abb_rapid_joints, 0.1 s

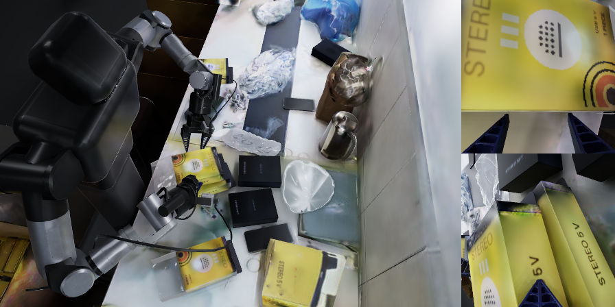R joints -15 -36 45 -115 -51 42 -42, 265 52 97, 27 76 -59, 4 -62 -78, 0. L joints 5 69 -21 -115 100 54 135, 200 187 101, 0 -70 -72, -80 -43 41, 58. Camera 491 -474 1159, -11 54 -84, 98 21 0
T_ROB_R: MoveAbsJ [-14.9,-36.4,45.2,-115.4,-51.3,41.7,-42.4], vmax, fine, tool0;
T_ROB_R: g_MoveTo 0.0;
T_ROB_L: MoveAbsJ [4.8,69.3,-21.1,-115.3,99.9,53.5,134.6], vmax, fine, tool0;
T_ROB_L: g_MoveTo 58.0;

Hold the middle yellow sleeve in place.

T_ROB_R: MoveAbsJ [-25.4,-38.2,47.9,-107.7,-67.8,41.9,-54.5], vmax, fine, tool0;
T_ROB_L: MoveAbsJ [12.8,70.4,-19.3,-121.7,95.3,43.9,126.9], vmax, fine, tool0;
T_ROB_L: g_MoveTo 58.2;
